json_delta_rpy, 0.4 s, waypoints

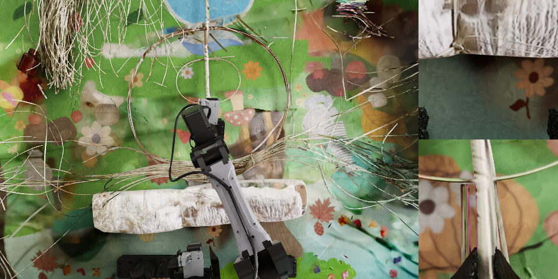R 504 -4 26, 40 -2 -91, -4 -100 1, 12. L 95 36 95, 34 5 -94, 10 -99 -1, 94. Camera 447 -6 722, -1 0 -100, 0 -100 0

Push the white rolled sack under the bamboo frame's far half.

{"right": {"position": {"x": 1.3, "y": -1.8, "z": 26.1}, "rotation": {"roll": 0.4, "pitch": 0.0, "yaw": -0.5}, "grip": 0.00}, "left": {"position": {"x": -0.3, "y": -0.2, "z": -0.2}, "rotation": {"roll": 0.1, "pitch": 0.0, "yaw": 0.5}}}
